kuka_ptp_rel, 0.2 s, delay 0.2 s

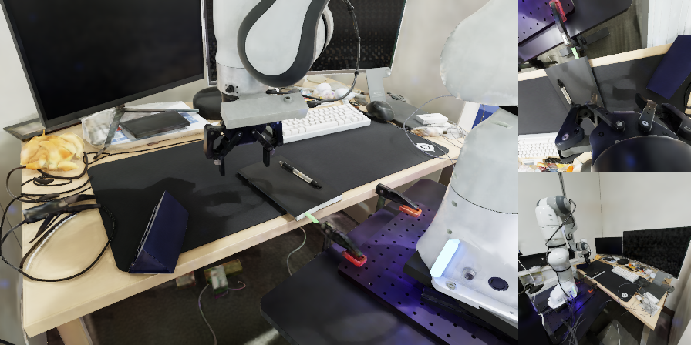R joints -32 -4 57 -157 -1 156 47, 373 157 95, 4 -3 -100, 39 92 -1, 88. Camera -66 536 443, 62 -59 -52, -69 -73 1

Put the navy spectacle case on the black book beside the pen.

PTP_REL {A1 10.36, A2 5.46, A3 -5.61, A4 6.59, A5 -5.13, A6 -3.31, A7 12.80}
GRIP(87.8)
